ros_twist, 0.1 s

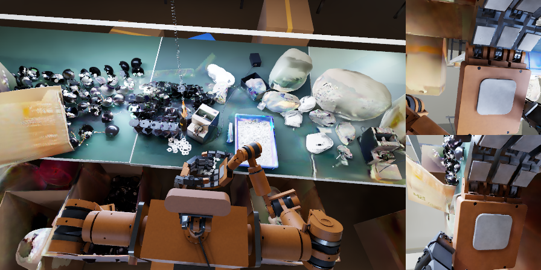R 423 5 100, 17 94 31, 76 -32 56, 114, tips -129 -32 146, -224 -161 111, -204 -195 105, -175 -220 94. L 333 -29 113, -29 -94 15, 59 -30 -75, 111, tips -132 43 140, -204 168 111, -179 197 109, -150 222 99. Camera -100 -12 1269, 52 2 -86, 8 -100 2

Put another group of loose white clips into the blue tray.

right_twist: {linear: {x: 0.000, y: 0.000, z: 0.000}, angular: {x: 0.00, y: 0.00, z: 0.00}}
right_gripper: {position: 0.114}
right_thumb: {thumb_x: 0.000, thumb_y: 0.000, thumb_z: 0.000}
right_index: {index_x: 0.000, index_y: 0.000, index_z: 0.000}
right_middle: {middle_x: 0.000, middle_y: 0.000, middle_z: 0.000}
right_ring: {ring_x: 0.000, ring_y: 0.000, ring_z: 0.000}
left_twist: {linear: {x: -0.030, y: 0.005, z: -0.005}, angular: {x: 0.00, y: 0.00, z: 0.00}}
left_gripper: {position: 0.111}
left_thumb: {thumb_x: 0.000, thumb_y: 0.000, thumb_z: 0.000}
left_index: {index_x: 0.000, index_y: 0.000, index_z: 0.000}
left_middle: {middle_x: 0.000, middle_y: 0.000, middle_z: 0.000}
left_ring: {ring_x: -0.009, ring_y: 0.008, ring_z: -0.009}
